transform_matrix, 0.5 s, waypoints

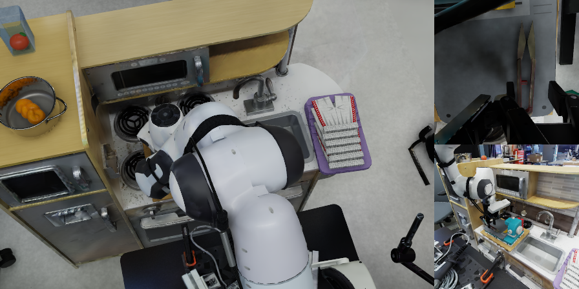R 538 144 102, 0 0 -100, -100 2 0, 40. Camera -21 131 1462, 41 -8 -91, -19 -98 0
matrix: -0.019 -1.000 -0.004 0.538 -1.000 0.019 0.003 0.144 -0.003 0.004 -1.000 0.102; gripper: 0.040

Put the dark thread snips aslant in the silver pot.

matrix: -0.011 -1.000 -0.004 0.543 -1.000 0.011 -0.001 0.142 0.001 0.004 -1.000 0.082; gripper: 0.039
